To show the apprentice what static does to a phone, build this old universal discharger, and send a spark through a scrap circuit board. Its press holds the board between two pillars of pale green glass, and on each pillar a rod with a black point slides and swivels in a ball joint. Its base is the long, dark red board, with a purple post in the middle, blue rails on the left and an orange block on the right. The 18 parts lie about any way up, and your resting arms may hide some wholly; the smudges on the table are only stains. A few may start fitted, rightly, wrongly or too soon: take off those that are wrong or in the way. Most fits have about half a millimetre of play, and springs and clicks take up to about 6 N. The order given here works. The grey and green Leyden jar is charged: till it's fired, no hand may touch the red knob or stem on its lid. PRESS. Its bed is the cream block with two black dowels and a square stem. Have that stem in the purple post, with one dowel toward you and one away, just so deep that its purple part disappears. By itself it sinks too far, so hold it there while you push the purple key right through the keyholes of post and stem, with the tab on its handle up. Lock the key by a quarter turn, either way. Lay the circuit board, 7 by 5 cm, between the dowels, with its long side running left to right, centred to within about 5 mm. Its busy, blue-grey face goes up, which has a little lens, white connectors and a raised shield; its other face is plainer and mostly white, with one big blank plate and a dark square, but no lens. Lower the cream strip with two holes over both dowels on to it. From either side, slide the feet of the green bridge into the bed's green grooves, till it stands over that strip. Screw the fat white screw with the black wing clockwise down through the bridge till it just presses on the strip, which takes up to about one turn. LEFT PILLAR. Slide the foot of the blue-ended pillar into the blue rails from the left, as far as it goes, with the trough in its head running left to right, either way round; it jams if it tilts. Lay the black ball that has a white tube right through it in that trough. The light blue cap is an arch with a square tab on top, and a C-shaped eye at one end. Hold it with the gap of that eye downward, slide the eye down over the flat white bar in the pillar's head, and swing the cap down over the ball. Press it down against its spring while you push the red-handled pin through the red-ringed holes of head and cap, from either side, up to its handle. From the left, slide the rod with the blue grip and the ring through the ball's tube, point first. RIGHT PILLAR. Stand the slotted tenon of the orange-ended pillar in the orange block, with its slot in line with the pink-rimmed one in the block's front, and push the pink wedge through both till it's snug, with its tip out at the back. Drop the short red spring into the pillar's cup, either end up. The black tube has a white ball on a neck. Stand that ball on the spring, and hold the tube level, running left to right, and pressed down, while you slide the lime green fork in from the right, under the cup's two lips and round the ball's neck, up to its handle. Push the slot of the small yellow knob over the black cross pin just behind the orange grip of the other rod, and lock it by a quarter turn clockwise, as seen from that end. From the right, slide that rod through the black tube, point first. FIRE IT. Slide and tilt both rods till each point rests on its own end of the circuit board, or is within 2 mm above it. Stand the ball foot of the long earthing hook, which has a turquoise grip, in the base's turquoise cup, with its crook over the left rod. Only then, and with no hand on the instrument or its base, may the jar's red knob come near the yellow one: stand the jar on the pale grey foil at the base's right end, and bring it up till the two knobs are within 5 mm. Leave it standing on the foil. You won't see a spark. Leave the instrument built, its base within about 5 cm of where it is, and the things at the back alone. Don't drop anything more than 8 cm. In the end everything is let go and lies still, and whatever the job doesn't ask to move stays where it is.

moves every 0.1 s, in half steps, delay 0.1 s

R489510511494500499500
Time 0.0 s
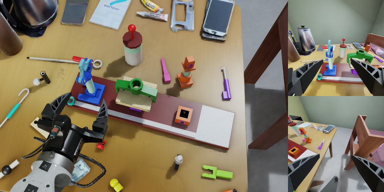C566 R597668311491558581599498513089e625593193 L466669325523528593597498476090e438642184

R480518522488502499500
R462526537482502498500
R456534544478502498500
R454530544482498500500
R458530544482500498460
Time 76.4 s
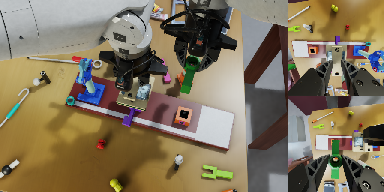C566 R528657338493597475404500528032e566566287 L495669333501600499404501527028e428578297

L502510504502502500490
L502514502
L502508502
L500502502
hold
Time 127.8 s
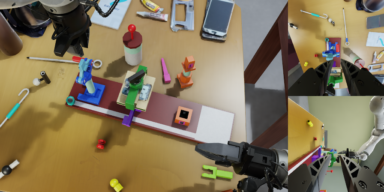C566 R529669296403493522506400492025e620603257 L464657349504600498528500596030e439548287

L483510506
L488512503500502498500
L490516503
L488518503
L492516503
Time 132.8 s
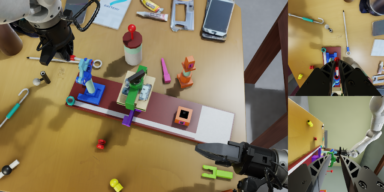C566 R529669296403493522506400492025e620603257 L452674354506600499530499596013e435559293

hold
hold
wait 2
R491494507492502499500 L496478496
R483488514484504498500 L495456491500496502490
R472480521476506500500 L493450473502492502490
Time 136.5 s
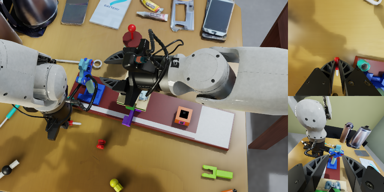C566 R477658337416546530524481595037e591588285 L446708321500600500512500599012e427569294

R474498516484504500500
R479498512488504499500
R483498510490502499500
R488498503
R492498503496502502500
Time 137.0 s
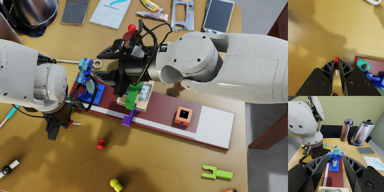C566 R472658340418550527527493596037e586589287 L446709321500600500512500599012e427570294

R490500503494502501500
R487500507492502499500
R487498507492502499500
R485498505494500501500
R490500501
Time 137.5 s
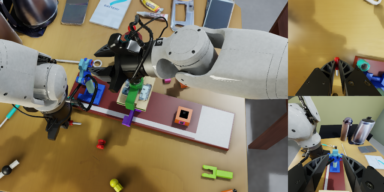C566 R470658341418551526529498596037e584590288 L446709321500600500512500599012e427570294

R494500499
hold
hold
hold
hold
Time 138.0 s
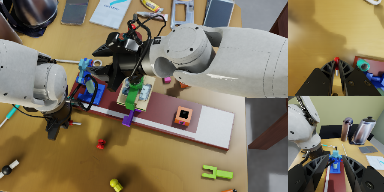C566 R469658341418551525529499596037e583590289 L446709321500600500512500599012e427570294

hold
R485508505 L500500500500498500514
R475516508 L500500500500498500511
R471516505 L500500500500500502508
R477512506
R481510506500500498500
R490506503
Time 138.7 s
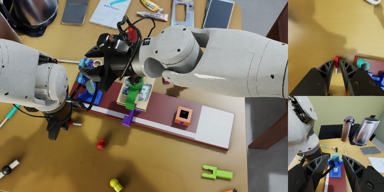C566 R464662343418551525529499596037e578593290 L446708321500600500511500599022e428570294

R492504503
R494504503
R492506503
R490506503
R490506503
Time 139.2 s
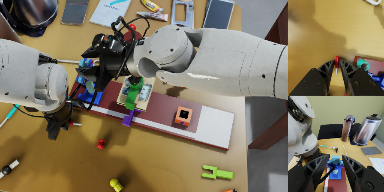C566 R462663343418552525529499596037e576594291 L446709321500600500511500599022e428570294

R492504503
R496502504500500500462
R498500502500500500462
R500500500500500500477
R500500500500500500481
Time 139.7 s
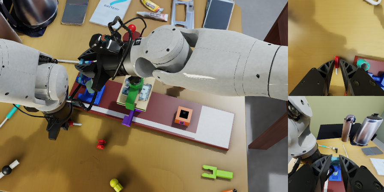C566 R461664344418552525529499596019e574594291 L446708321500600500511500599022e428569294

R500500500500500500481
R500500500500500500481
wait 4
R498498498508498499490 L500488500
R498496496514498497490 L500478500
R499496490524496496490 L490470495500492504500
R499494488535496493490 L479468486497486508500
R497494486537496492490 L468476475493478513508
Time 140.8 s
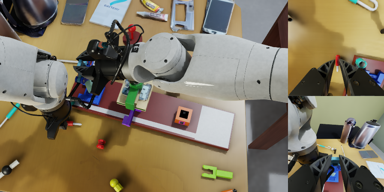C566 R460663343419550530527485595019e574593291 L445705320497600499508502600022e427567293

R497496486535498489490 L461486470490470517508
R497498486535500489490 L459492466490470517500
R498498484537498490490 L459494466490470517500
R498500484535498487490 L457494466490470519500
R498500484535500487490 L457494466490470519500
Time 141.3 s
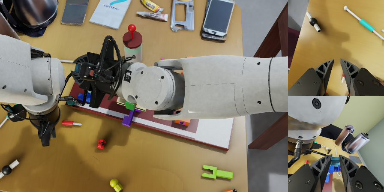C566 R459661340423544546523453585019e573590291 L435701312484598487481509598030e427565292

R496502483537498490490 L457494466490470517500
R496502483535498489490 L457496466490470517500
R498504484535500487490 L457496466490470519500
R498504484535498489490 L457496468490470519500
R497504488521498494490 L474498481495482512500
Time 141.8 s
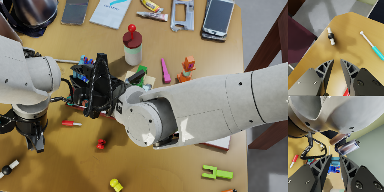C566 R458661337427534559517425564019e568590292 L425700303473592472453513587030e427566292

R497506490517500494490 L475500484495484510500e519500508
R499504492521500492490 L474498479495482510500e527498513
R497506488521498494490 L469496483495484512500
R499504494515498495490 L479498490497490508500
R499506492517500496490 L485500490497492508500
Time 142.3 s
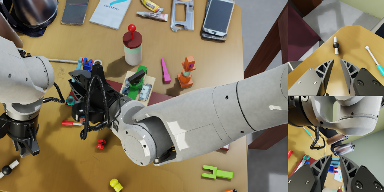C566 R458661335428527564513415550019e563592293 L419699298470588464439512578030e430566294

R501504494523500494490 L485498489497492508500e527500511
R497506490521498494490 L485498492497492506500e533498511
R499504494513500495490 L484498496498496504500
R499506494517500494490 L492500499
R499506492525498492490
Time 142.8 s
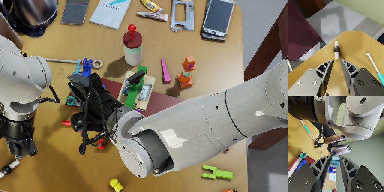C566 R457662334430520568509407536019e559594293 L417699296469586460434511574030e434567296

R499508490523498492490 Le524496506
R499508494519500494490 Le527496509
R499506494518500496490 L494498501
R500504496510500497490
hold
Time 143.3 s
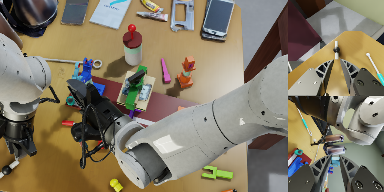C566 R457663332430511571504402519019e555598293 L417699296469586460434511574030e437566297

hold
hold
hold
hold
hold
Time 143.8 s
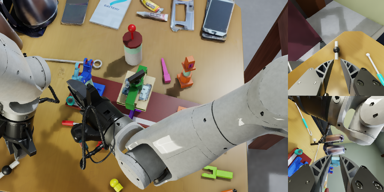C566 R457663332430511571504402519019e555598293 L416699296469586460434511574030e437567297

L497516494500500502500
L493528487498500504500
L494530483
L495524489498500502500
L497520492e515518510
L498512496e515510508
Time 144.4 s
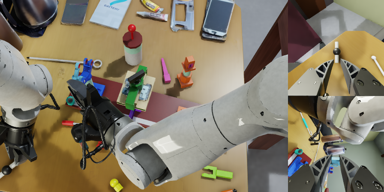C566 R457663332430511571503402519019e555598293 L415704293468585458433511574030e438571298

L492508495
L494510495
L495512493
L495514493
L495512493
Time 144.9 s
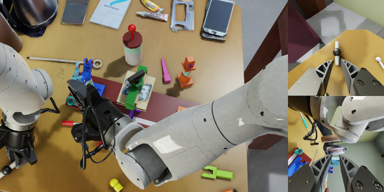C566 R457663332430511571503402519019e555598293 L414707292467585458434511574030e439574299

L496506496500500502471
L498502500500500502471
L500500500500500500484
L502500500500500500489
L502500500500500500489
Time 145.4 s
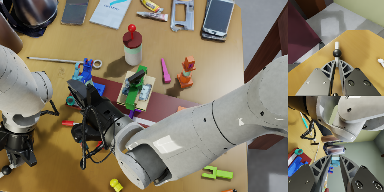C566 R457663332430511571503402519019e555598293 L413708291467584458433510574012e439574300

L502500500500500500489
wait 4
L500488500
L500478500
L509454491
L518436480
L533420491502502500490
L541412508502504500490
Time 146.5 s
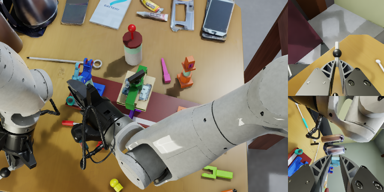C566 R457663332430511571503402519019e555598293 L417699288467584457433511574012e440566297

L543410538500514500490
L540414560498522502490e573440477
L535420578500526502490e582454482
L528424585500528504490
L528428587498526504490
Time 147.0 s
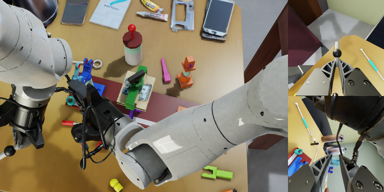C566 R457663332430511571503402519019e555598293 L427678298460583460445513583012e453551292

L532434589498526502490
L531438593500526502490
L531440593500526502490e557500493
L530450583498524502490e548508499
L521458570498520504490
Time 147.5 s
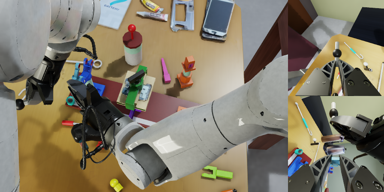C566 R457663332430511571503402519019e555598293 L435662320451581468465516592012e466549289

L520468560498516504490
L524472561498518504490
L528474563498520502490
L528474561498520502490
L534482560498522504490
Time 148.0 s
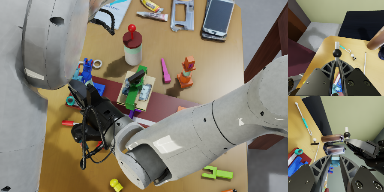C566 R457663332430511571503402519019e555598293 L442654336445579475481518597012e473553290

L541488558496526504490
L538494548496524502490
L547510533496526502490
L558524522494530503490
L547522513494524503490
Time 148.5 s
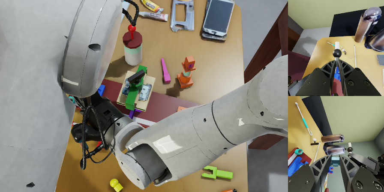C566 R457663332430511571503402519019e555598293 L452653347439578485502521598012e479559292

L539530496496518502490
L540540484498518502490e508504499
L543544474496520502490e506506501
L526528482496512500490
L513522485498506502490
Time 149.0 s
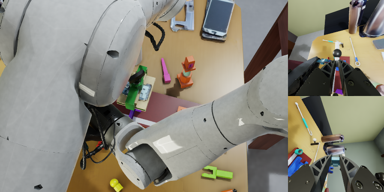C566 R457663332430511571503402519019e555598293 L463661345436577493519524595012e484562292

L511526487500506502490
L514528481498508502490e493508507
L510522485498506502490e485506511
L507520487
L505516488
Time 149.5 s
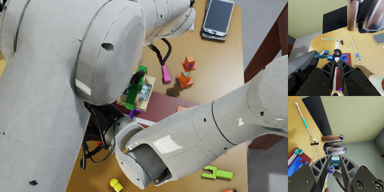C566 R457663332430511571503402519020e555598293 L466667343435576496523525594012e483563292

L503510494498502500490
L502510496
L500514498
L500516498e483512512
L500512500e481510512
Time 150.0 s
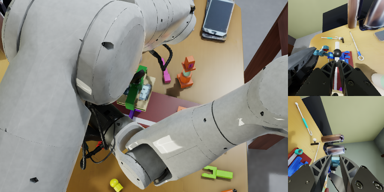C566 R457663332430511571503402519020e555598293 L467670341435576496524526594012e483565293

L500508498
hold
hold
hold
L498502500501500506490
L498504498501498510490
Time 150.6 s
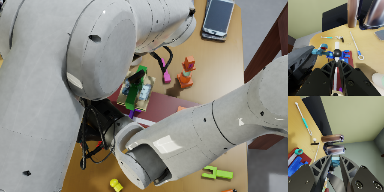C566 R457663332430511571503402519020e555598293 L467671341435576496524526594012e481566295

L500512498499500508490
L500514502
L498514500
L498506500e489506507
Le489502505
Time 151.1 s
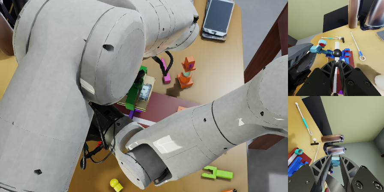C566 R457663332430511571503402519020e555598293 L467673341431573496523527594012e483570295

hold
hold
hold
L500502500500500500514
L500502500500500500510
L500500500500500500508
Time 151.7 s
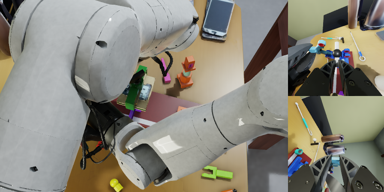C566 R457663332430511571503402519020e555598293 L467674341431573496523527594017e482570296

hold
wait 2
L508492501
L516484502
L528464503500500496500
L534450503
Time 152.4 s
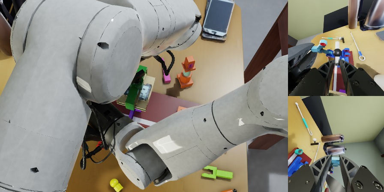C566 R457663332430511571503402519020e555598293 L469672341432573495522527594021e482568295

L520426502503496486500
L506412497506494475500
L482404494509490469510
L473408485507490465510
L462430476508488463506
